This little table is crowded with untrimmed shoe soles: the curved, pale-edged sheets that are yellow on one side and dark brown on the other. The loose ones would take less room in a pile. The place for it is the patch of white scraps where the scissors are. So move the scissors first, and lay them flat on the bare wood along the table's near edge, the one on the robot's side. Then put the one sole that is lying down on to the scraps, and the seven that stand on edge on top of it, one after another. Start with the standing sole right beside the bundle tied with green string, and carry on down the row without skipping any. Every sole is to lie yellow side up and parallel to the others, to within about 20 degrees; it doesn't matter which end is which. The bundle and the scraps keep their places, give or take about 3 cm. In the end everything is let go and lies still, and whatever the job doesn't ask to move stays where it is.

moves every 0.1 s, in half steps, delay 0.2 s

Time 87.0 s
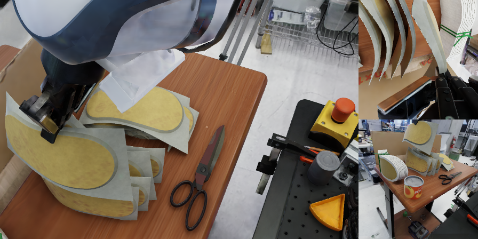C553 R457612329460589478463462415005e579508293

R531502560481492506495
R533502570480492507495
R526500562483494507495
R525502568485494508495
R524502570483492507495
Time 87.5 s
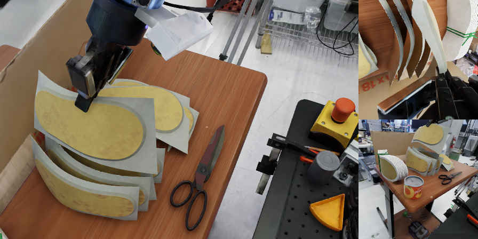C553 R466613343457584467466451420005e580507301

R524504579483492507495
R517506570486494506495
R516508577486494506495
R515510578486492506495
R517512586484492505495
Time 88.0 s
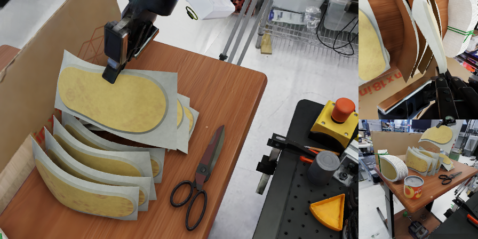C553 R474612355453577457470441425005e579509307

R512512575486492504495
R511526576484492505495
R510538575478492507495
R513550582473492508495
R507546567481492506495
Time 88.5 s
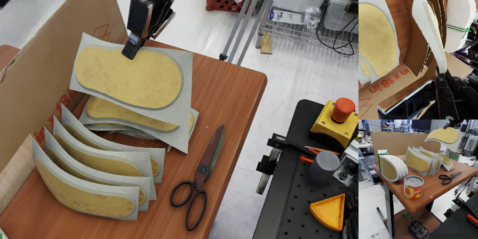C553 R480613368450570448474431432005e573513315

R500566550479494505495
R488580530477492506495
R481590519473492508495
R483582518477492506495
R488578518479494505495
